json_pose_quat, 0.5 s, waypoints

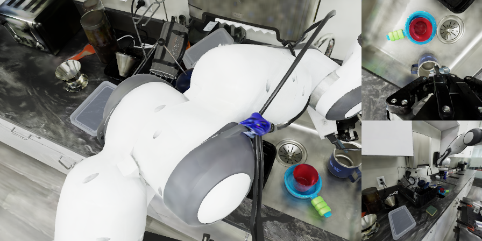R 536 -415 271, 2 -5 -100, 91 41 0, 8. Camera 50 -221 1046, 48 26 -83, 27 -95 -14
{"arm": {"position": [0.536, -0.415, 0.271], "rotation": [0.021, 0.543, 0.839, -0.016], "gripper": 0.008}}

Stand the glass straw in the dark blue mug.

{"arm": {"position": [0.547, -0.442, 0.211], "rotation": [-0.004, 0.544, 0.839, 0.000], "gripper": 0.000}}
